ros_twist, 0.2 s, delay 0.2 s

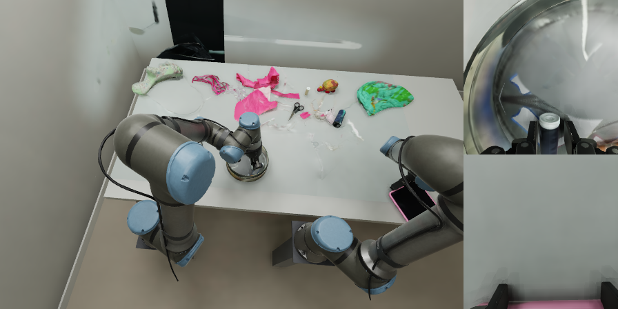R 287 -727 5, 0 0 -100, 49 -87 0, 87. L 318 -63 24, -9 -13 -99, 92 37 -14, 29. Camera -175 11 1036, 47 3 -88, 8 -100 1

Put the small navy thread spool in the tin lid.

right_twist: {linear: {x: 0.001, y: 0.003, z: 0.025}, angular: {x: 0.00, y: 0.00, z: 0.00}}
right_gripper: {position: 0.058}
left_twist: {linear: {x: 0.001, y: -0.001, z: -0.001}, angular: {x: 0.00, y: 0.00, z: 0.00}}
left_gripper: {position: 0.000}
